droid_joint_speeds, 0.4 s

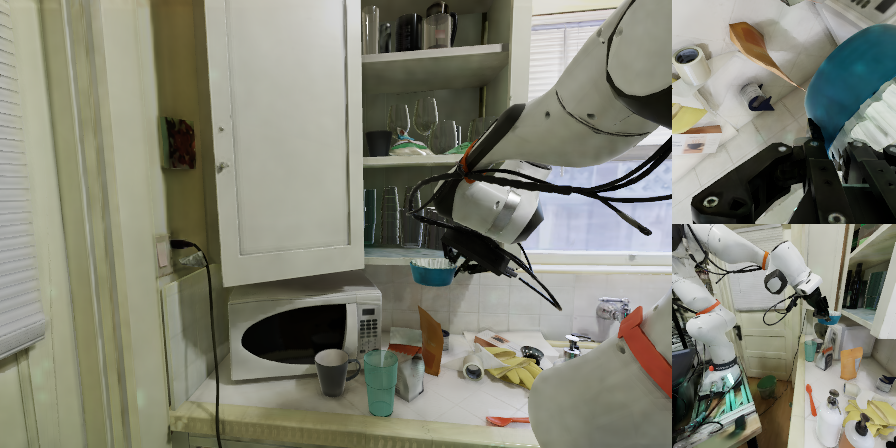R joints -32 -27 4 -150 35 161 9, 469 -256 358, 63 -17 -76, 74 44 51, 12. Camera -83 414 569, 86 -50 -10, -50 -86 -2

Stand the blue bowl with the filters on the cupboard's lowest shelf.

[-0.25, 0.06, 0.21, 0.25, -0.21, -0.12, 0.33, 0.86]
